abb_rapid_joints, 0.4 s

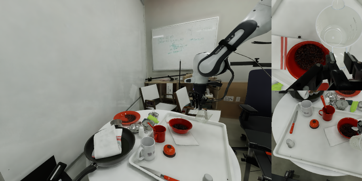R joints -42 7 15 -136 -2 140 -63, 446 -215 209, -3 4 -100, -61 79 5, 24. Camera 406 559 528, 55 -80 -25, -83 -55 -7
MoveAbsJ [-41.7,7.1,15.3,-136.0,-1.6,140.4,-62.9], vmax, fine, tool0;
g_MoveTo 23.8;

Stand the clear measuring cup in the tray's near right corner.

MoveAbsJ [-39.5,12.1,10.8,-133.4,-18.5,138.1,-50.3], vmax, fine, tool0;
g_MoveTo 0.0;
